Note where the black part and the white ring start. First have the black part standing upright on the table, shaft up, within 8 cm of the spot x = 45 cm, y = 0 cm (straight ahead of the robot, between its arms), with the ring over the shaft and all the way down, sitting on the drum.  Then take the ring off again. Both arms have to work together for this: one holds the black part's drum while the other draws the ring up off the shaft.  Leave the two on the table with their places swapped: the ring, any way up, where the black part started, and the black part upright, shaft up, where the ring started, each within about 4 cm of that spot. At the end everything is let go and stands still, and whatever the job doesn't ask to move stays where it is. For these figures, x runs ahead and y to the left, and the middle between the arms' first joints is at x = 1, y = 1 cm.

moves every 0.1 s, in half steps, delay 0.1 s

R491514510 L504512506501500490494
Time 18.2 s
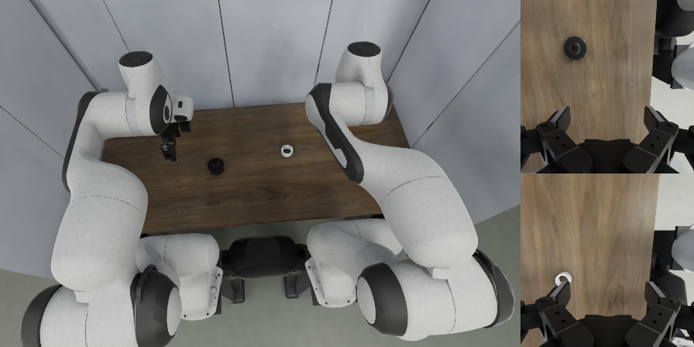C562 R548685378501600500509499400085e558619259 L424684370497600499506499400085e434618251

R485528519 L507526512501500482494
R472552532500500500495 L513546523501500474490
R462572542498500500495 L516564531502500470493
R462570538 L517562527501502474500
R456576540496504502500 L518568531501502476493
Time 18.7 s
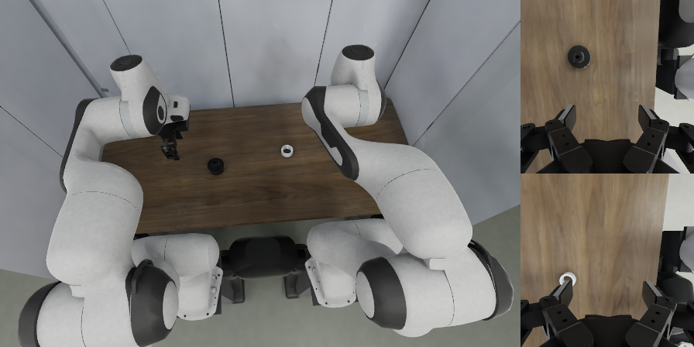C562 R547690382502600502510501401080e558617262 L425688373507600500507500400072e432617253

R453576543496504504500 L522570533501502478494
R449580547496504504500 L524574535501502478500
R447584549496504504500 L524580537501502478500
R447588551496504502500 L524584539501502476500
R447588549496504502500 L522584539501502476500
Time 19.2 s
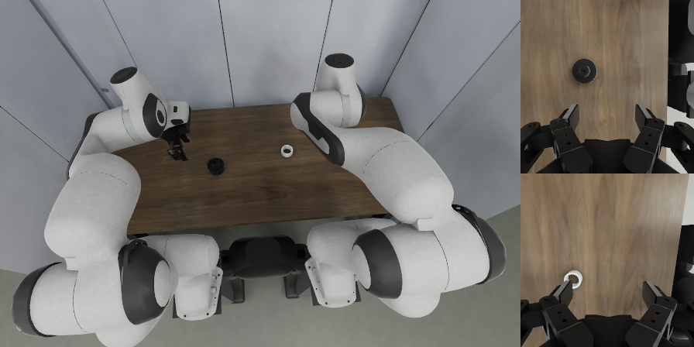C562 R540702390502600501510501401080e556613274 L428699378520598501508500400065e429614260

R447590551496504502500 L522586539501502476500
R445588551496504504500 L522586541501502476500
R447586551496504504500 L522584541501502478500
R445586553496504504500 L522586539501502478500
R445584557496504504500 L520588539501502478500
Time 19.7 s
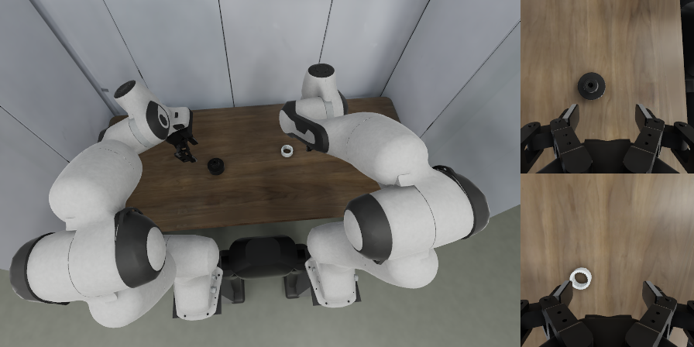C562 R533717399502600501510501401080e554609289 L432712385534594503508500400065e426611272

R445584559496504504500 L520588539501502478500
R447588559496504502500 L516588535501500478500
R449590557496504502500 L514586535501500480500
R453588553496504502500 L512580533501500480500
R466566542 L507560526501502486500
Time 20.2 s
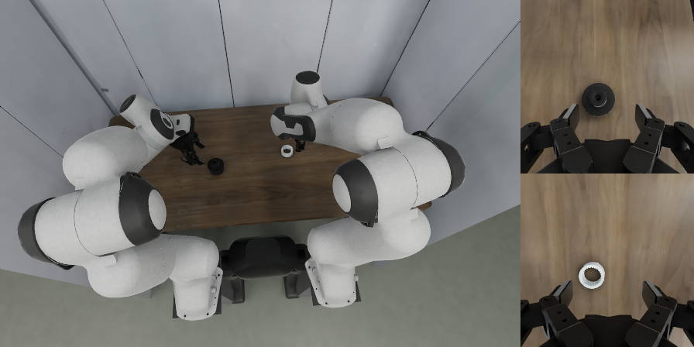C562 R525731407500600501510501400080e551609306 L435726390547588504509500400065e425609287

R472560534 L505552524503502488500
R478552531 L503544524503502488500
R480548527 L503540522503502486500
R483546523 L503538518503502488500
R485540521 L501534514501502490500
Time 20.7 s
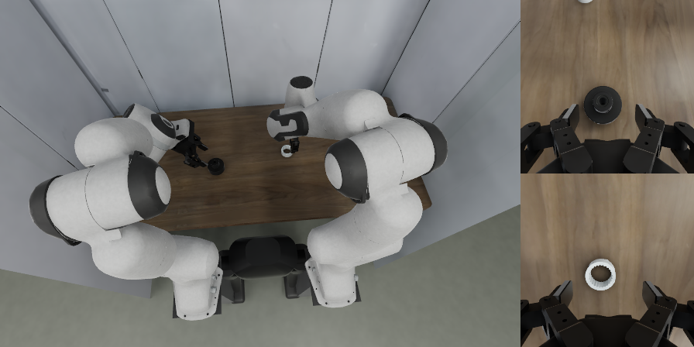C562 R521740411499600500509500400080e549611317 L436734392554584505509500400065e425609297

R487536517 L503530512501502488500
R489532515 L505526510501502488500
R489532513 L506522508501502486500
R491530512 L506522506501502484500
R491530512 L506520504501502484500
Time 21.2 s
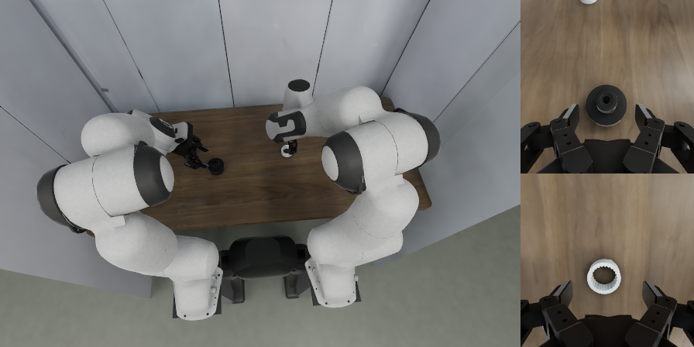C562 R520744412499600500509500400080e549612322 L436738394559581506510501400065e425610303

R491526512 L504516504499504488500
R493520510 L504512504499504490500
R493514510 L504508504498504492500
R493512510 L504506504500502494500
R493510510 L504504504
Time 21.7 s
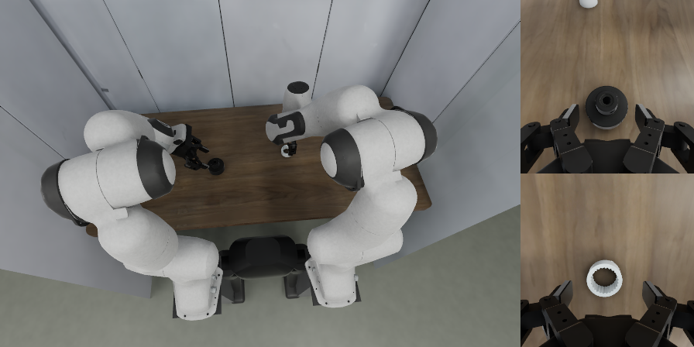C562 R520747413499600500509500400080e548613324 L437740394562578506509500400065e425611306

R493510510 L504504502
R494510508 L502504502
R496508506 L500504502
R498506504
hold
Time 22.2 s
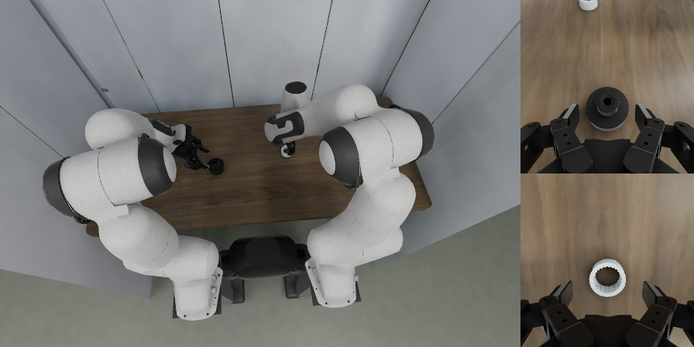C562 R519748414500600500508500400080e548614325 L437740394564577506509500400065e425611307

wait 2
R502496498
R502496498
R502496498
R502496498
R502496498
R502496498
R502496498
R502508498 L510508499
R500520498 L516518499
R500532496 L524528499
R500542496 L526538497
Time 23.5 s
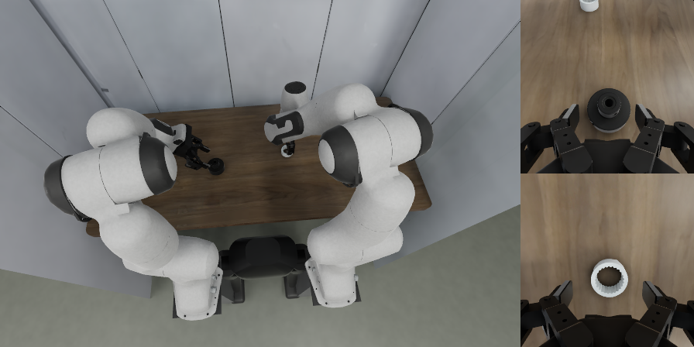C562 R519748414500600500508500400080e548614327 L438740395564576506509500400065e426611309

R500548494 L524542497
R498546494 L518542497
R500538496 L510536499500500506500
R500532496 L506532500500500506500
R500530498 L506530500502500506500
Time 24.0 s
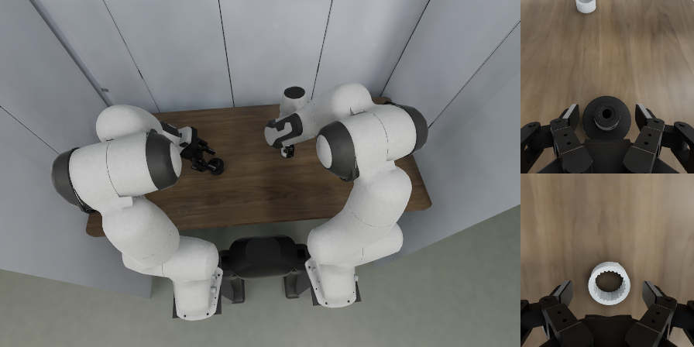C562 R519754414500600500509500400080e547616330 L443745394566575505508499400065e427612312

R500530498 L506528502502500506500
R500532496 L508530502502498506500
R500526496 L504526502502498508500
R500522496 L500522502502500508500
R500516496 L498518500502500508500
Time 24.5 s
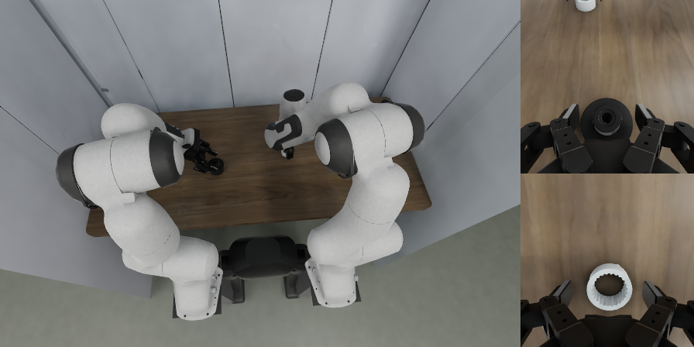C562 R518757414500600500509500400080e547617332 L444747395566575505508499400065e428613314

R500512498 L496516500502500506500
R502512498 L496516500502498506500
R502512498 L496514500502498506500
R502512498 L498514500
R500508496 L498510498
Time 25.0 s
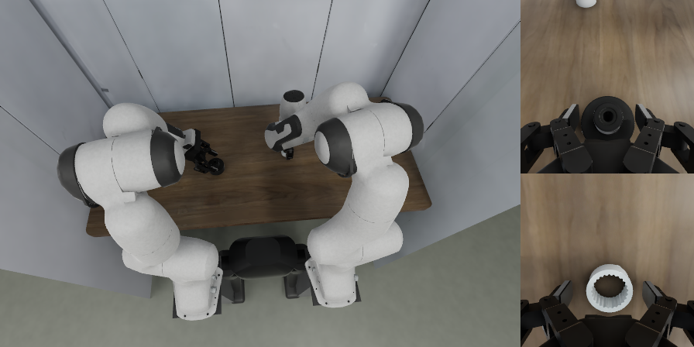C562 R519758414500600500508500400080e547617333 L444748395565576505508500400065e428613315

R500506498 L500504498
hold
hold
hold
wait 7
R500498498500502500460 L500498500500500500460
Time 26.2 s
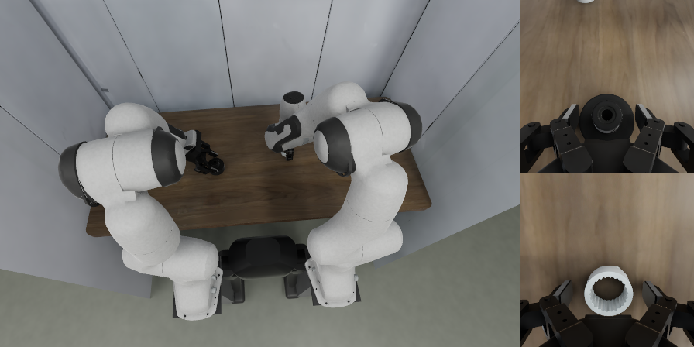C562 R519759414500600500508500400080e546617334 L444749395564577506509500400065e428613315

R500498498500502500460 L500498500500500500460
R500498498500500500460 L500498500500500500460
R500498498500500500460 L500498500500500500460
R500498496500500500460 L500498500500500500460
R500502496498500500460 L500498500500500500464
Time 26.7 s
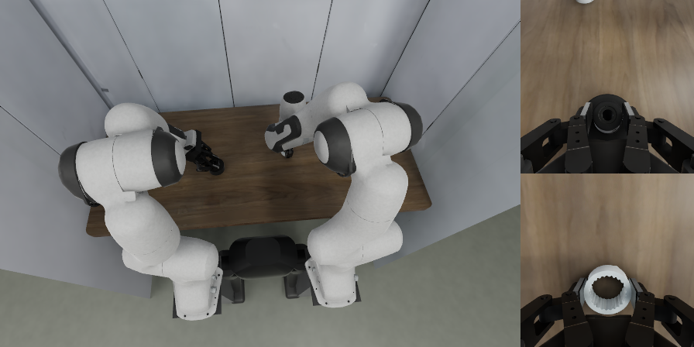C562 R518758414500600500508500400048e547617333 L444749395564577506509500400034e428613315

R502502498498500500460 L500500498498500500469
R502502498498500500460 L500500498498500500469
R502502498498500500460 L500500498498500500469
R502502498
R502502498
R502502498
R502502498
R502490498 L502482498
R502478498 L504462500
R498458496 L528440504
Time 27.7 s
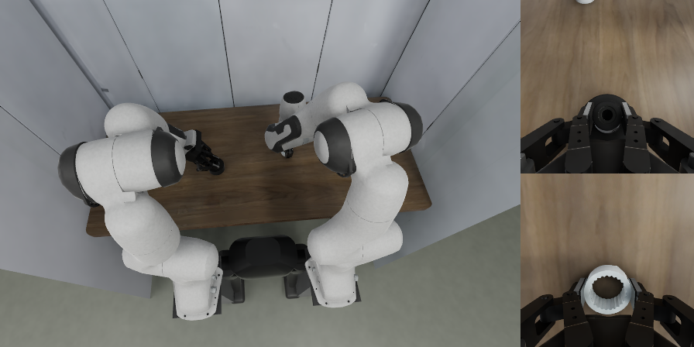C562 R519758414500600500508500400047e547617332 L444749395563577505508500400031e428613313

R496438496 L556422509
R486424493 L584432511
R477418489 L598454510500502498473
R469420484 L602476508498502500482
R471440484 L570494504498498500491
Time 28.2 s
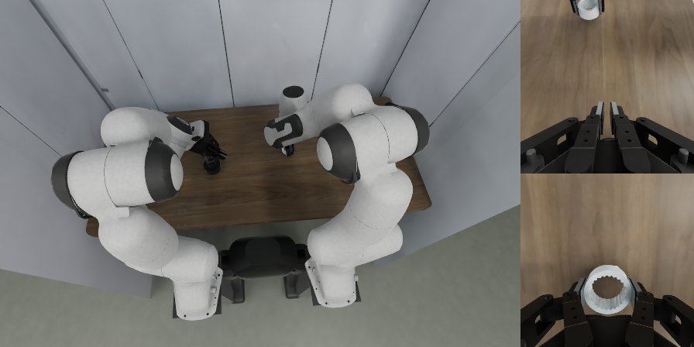C562 R518750412502600499508498400047e547615328 L457738397564577504507500400002e429611307

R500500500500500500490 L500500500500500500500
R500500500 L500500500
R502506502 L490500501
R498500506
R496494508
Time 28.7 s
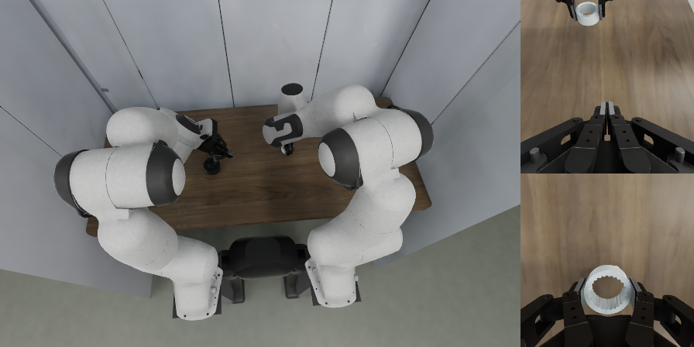C562 R518748411502600498509498400047e547614325 L461738397564577504507500400001e430611307

R496494508
R496494508
R496494508 L484500497500502500521
R496494508 L468500496500500500521
R496494508 L440500495500500500540
R496494508 L418500491500500500532
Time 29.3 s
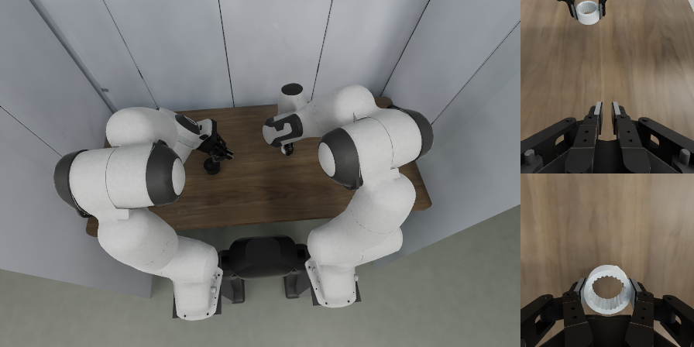C562 R518748411502600498509498400047e547614325 L458738397563577504508500400020e429611307

R496496508 L404498489500502498540
R498496504 L407496487500502496537
L419496487500504496529
L446496491500504496521
L458496494500504498512
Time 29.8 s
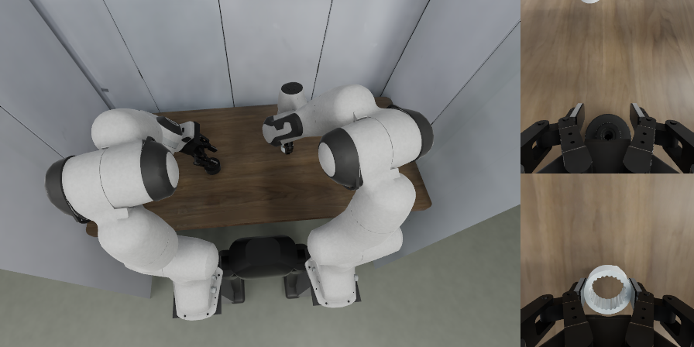C562 R518748412502600499509498400047e547614325 L443739396563577506509500400057e427611306

L466496496
L466498498
L466498498498506496500
L468498500498504496500
L474498501
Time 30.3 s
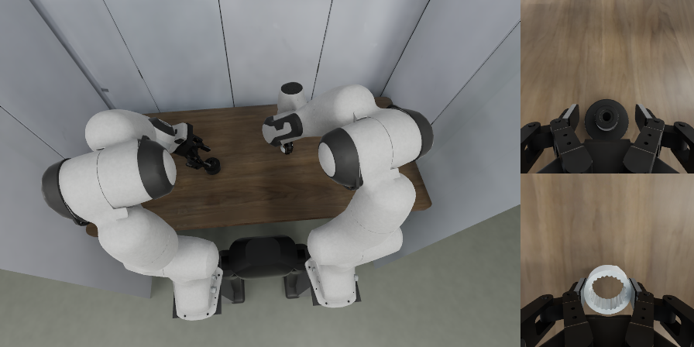C562 R518748412502600499508498400047e547614325 L438739395563577507509501400065e425611306

L476504503
L478506501
L478510503498506498500
L476512503498506498500
L480512503498506498500
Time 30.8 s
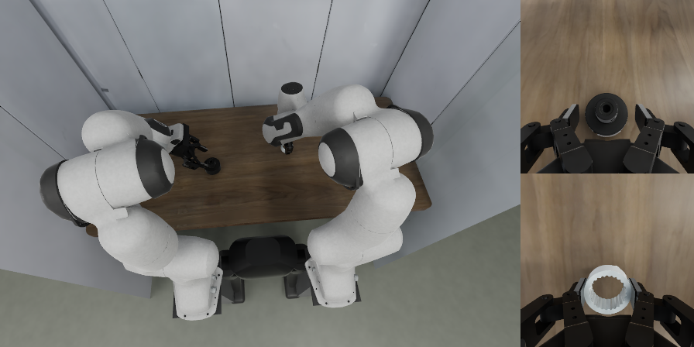C562 R518748412502600499508498400047e547614325 L435739394563577507510501400065e425611306

L482510503496506498500
L486508503496504498500
L488506505
L490506505
L490506505
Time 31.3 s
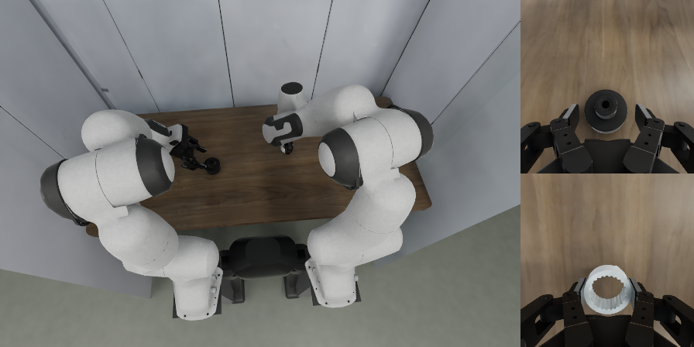C562 R518748412502600499508498400047e547614325 L434740394563577507510501400065e425611307

L490506505
L492506504
L496504502
hold
hold
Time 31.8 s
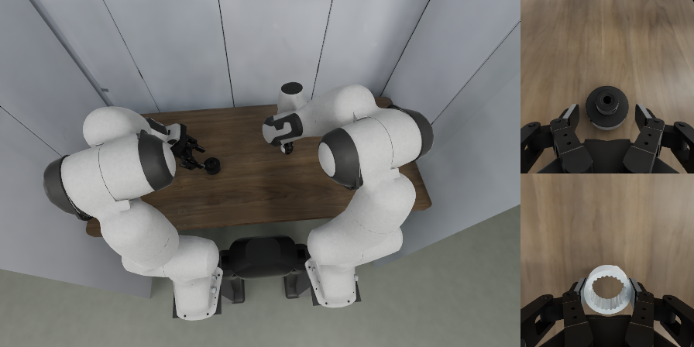C562 R518748412502600499508498400047e547614325 L432741395564577505508499400065e425612310

hold
L502496498
L502496498
L502496498
L502496498
L502496498
L502496498
L502496498
L510506499
L518516499
L528526500
L532534502
L532538504
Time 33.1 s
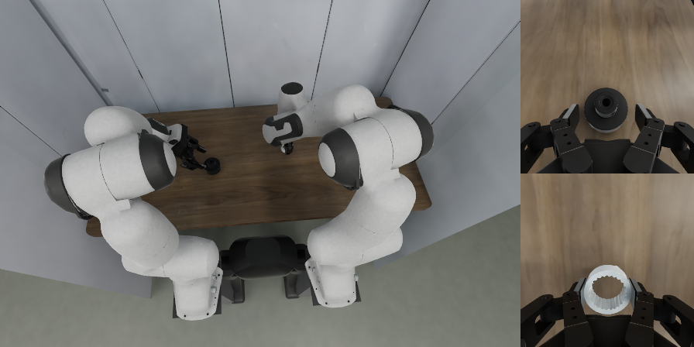C562 R518747412502600499508498400047e547614325 L434741394565576504507499400065e425612310

L526540507
L518538509502496504500
L514536509504496504500
L512536509504496504500
L512536509502496504500
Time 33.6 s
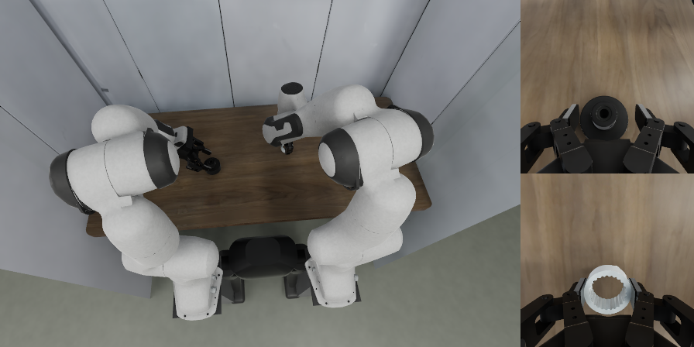C562 R518747412502600499508498400047e547614325 L438744394565576504506499400065e426612312

L514536509502496506500
L510532509502496506500
L508528508502496504500
L504524506502496504500
L502522506502494504500
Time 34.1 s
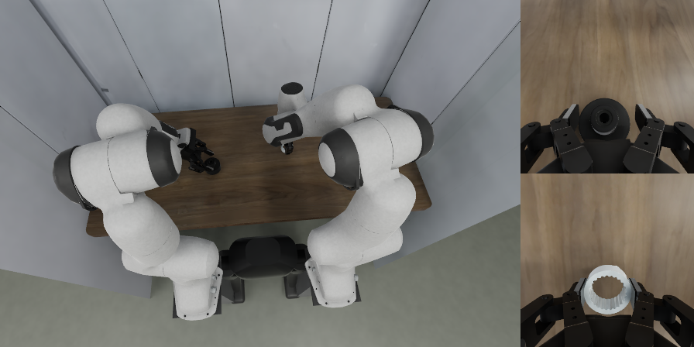C562 R518747412502600499508498400047e547614325 L440746394565576503506500400065e426613314

L500520508502494504500
L500520506502496504500
L502518504
L502514502
L502508502
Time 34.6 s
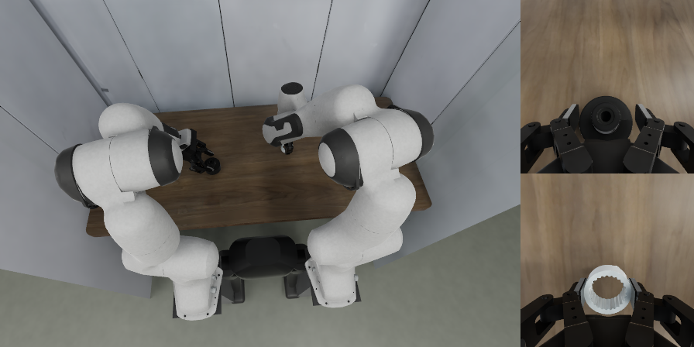C562 R518747412502600499508498400047e547614325 L440748395564577505508500400065e427613315

hold
hold
L498496502
L500496502
L500496502
L500496502
L500496502
L500496502
L500496502
L500496502
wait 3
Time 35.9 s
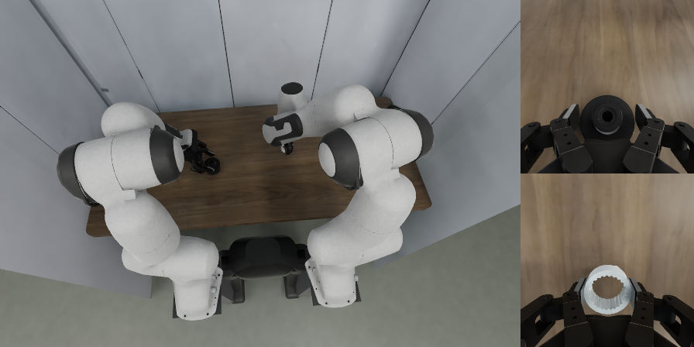C562 R518747412502600499508498400047e547614325 L440749395563577505508501400065e427613316

hold
L500498498500498500460
L500498498500498500460
L500498498500498500460
L500498498500500500460
L500498498500500500460
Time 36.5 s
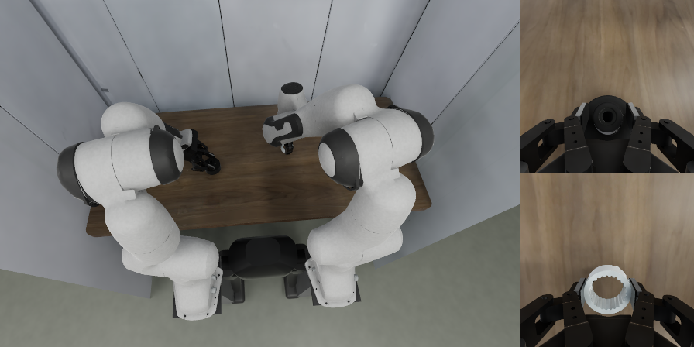C562 R518747412502600499508498400047e547614325 L440749395563577505508501400040e427613316

L500500498500500500464
L500500498500500500469
L500500496500500500469
L500500498500500500469
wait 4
R494496496 L502480498
R488492491 L504458500
R483488487 L528442504
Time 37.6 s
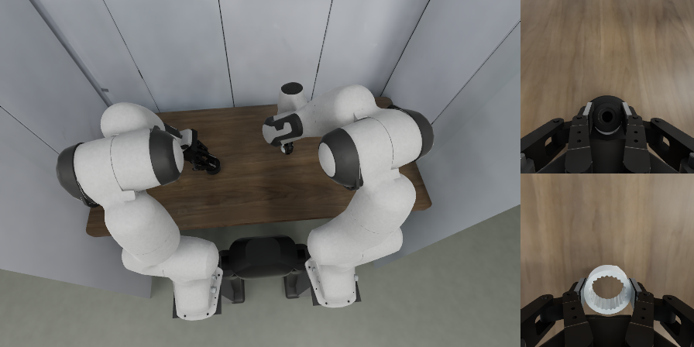C562 R518747412502600499508498400047e547613325 L440748395564577506508501400031e427613314

R477482481 L550432505
R479482479 L558438501
R479480475500502502490 L576458500
R480478473 L584478501494500502490
R478478471 L594494505494500502490
